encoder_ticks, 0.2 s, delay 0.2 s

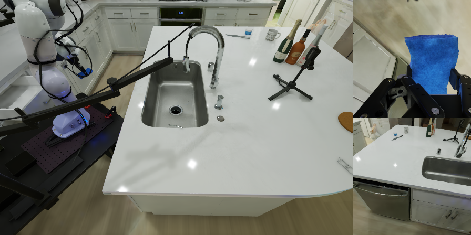R joints -9 15 56 -145 -54 148 102, 310 343 -27, 22 -6 -97, 16 99 -3, 58. Camera -209 -915 705, 55 37 -75, 56 -83 0
1945,2219,2690,401,1435,3733,3209,58

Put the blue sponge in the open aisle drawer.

2024,2357,2730,472,1438,3816,3070,18
